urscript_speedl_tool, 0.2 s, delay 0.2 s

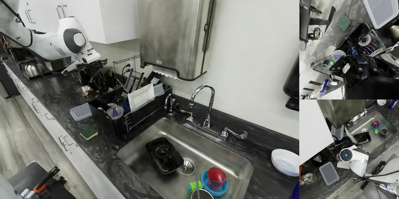R -257 353 688, 21 98 3, 1 -4 100, 45. Camera 742, -1 51 86, 100 3 0

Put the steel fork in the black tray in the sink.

speedl(in_tool([0.000, 0.000, 0.000, -0.02, 0.00, 0.01]), a=5)
rq_move(124)
